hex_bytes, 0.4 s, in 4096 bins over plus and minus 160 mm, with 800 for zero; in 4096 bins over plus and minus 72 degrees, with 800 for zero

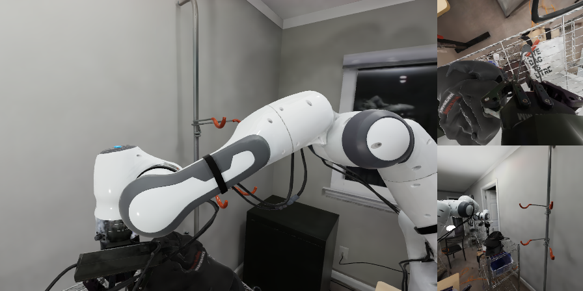R -202 421 398, -2 100 -3, -93 -3 -36, 30. Camera 537, 0 16 99, 100 -2 0

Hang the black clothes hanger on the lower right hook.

81785C87A8057FF820A5B
